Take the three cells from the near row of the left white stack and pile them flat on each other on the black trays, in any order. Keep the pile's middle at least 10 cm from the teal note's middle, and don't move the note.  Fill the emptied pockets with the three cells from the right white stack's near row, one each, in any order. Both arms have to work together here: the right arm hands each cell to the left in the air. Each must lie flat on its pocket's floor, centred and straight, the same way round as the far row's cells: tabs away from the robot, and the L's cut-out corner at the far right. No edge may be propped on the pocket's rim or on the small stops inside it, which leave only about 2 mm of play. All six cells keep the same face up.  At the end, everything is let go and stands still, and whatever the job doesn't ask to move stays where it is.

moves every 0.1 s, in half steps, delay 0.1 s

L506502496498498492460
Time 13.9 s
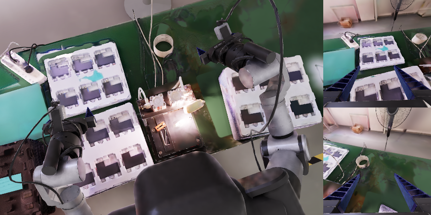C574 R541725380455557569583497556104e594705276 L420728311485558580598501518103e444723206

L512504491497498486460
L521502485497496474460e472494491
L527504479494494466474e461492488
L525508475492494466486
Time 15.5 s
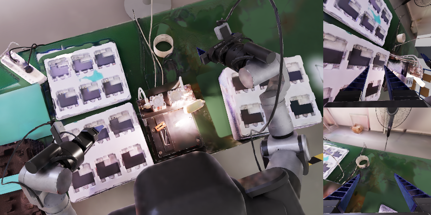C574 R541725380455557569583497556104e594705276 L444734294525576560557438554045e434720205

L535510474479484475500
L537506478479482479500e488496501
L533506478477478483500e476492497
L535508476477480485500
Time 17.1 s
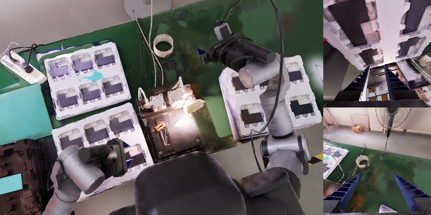C574 R541725380455557569583497556104e594705276 L471742274528594520479486597045e419712215

L516502489490492500500
L516502489490488500500e487486525
L514504491490490500500e483480525
L510504494492494502500
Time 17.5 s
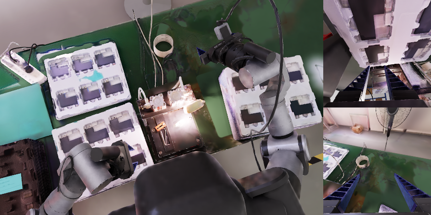C574 R541725380455557569583497556104e594705276 L475743271526596514470494595045e417709220

L508502496494492502500
L510502494494492500500e485482519
L510502494492492500500e477474521
L506502496494494502500
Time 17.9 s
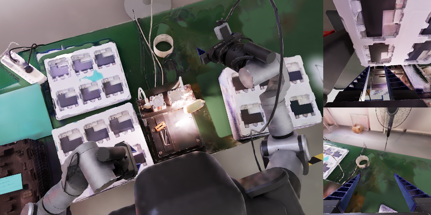C574 R541725380455557569583497556104e594705276 L477743270525596511464499593045e415707224

L504502498
Le492492502
Le490490502
hold
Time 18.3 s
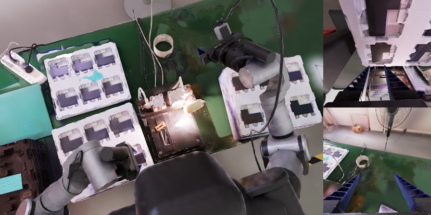C574 R541725380455557569583497556104e594705276 L478744270524597510463500593045e414705225

hold
hold
L490510498
L482522495500502498500
L482528493e465474476
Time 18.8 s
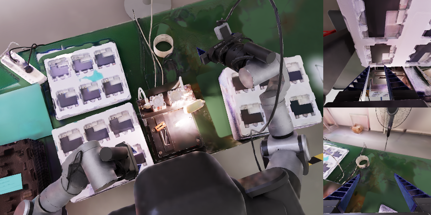C574 R541725380455557569583497556104e594705276 L476745269525596510464500593045e411703224

L486526495e463468488
L492524496
L498522498
L500516498e488486503
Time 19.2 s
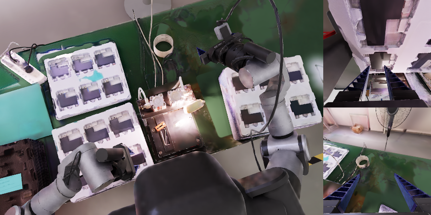C574 R541725380455557569583497556104e594705276 L474750269525596510464500593045e407700221

L500512498e486480507
L498506500500502502477
L498502500500500502477
L498500502500500500485
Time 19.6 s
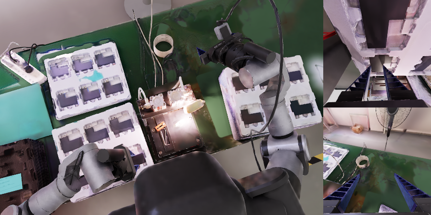C574 R541725380455557569583497556104e594705276 L475752268524597509464500593037e405698221

L500500500500500500485
L500500500500500500485
L500490500
L500480500
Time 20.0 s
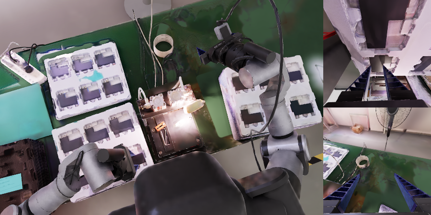C574 R541725380455557569583497556104e594705276 L474752268524597509464501593037e405698221

L492466502
L486460503e477464513
L460470504e464450492
L438480505
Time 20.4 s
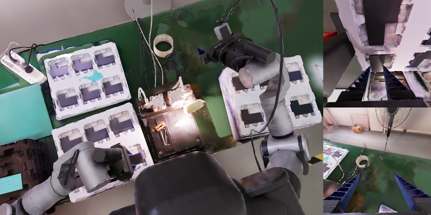C574 R541725380455557569583497556104e594705276 L472745268525597509464501593037e402693222

L436488503
L438490505
L434490505
L428490505
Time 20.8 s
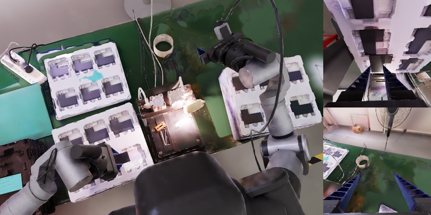C574 R541725380455557569583497556104e594705276 L457742269524597509465500594037e395683214

L428488503
L428488503
L428488505
L428488505
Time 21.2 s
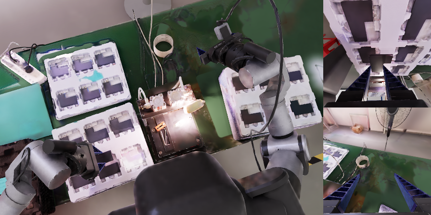C574 R541725380455557569583497556104e594705276 L443740270525597509465500594037e391675206

L426488503e495480472
L428488503e497484474
L428490503
L426488503
